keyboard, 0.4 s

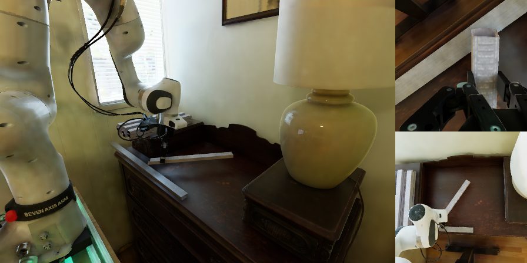R -161 410 762, -17 98 -3, -15 0 99, 32. Camera 463, -1 35 94, 100 1 0

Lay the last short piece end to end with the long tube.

> a11 s26 e27 x32
